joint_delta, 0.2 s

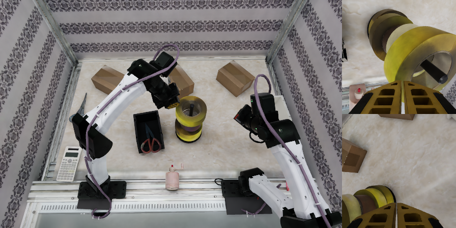R joints 13 49 59 -60 5 48, 227 -267 240, 64 6 -77, -45 -78 -43, 0. L joints -38 108 117 -79 19 -59, 276 -9 252, 4 -44 -90, 25 -87 43, 0. Camera -169 3 961, 49 1 -87, -1 -100 -1

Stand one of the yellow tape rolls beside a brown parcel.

L488464463516515463500
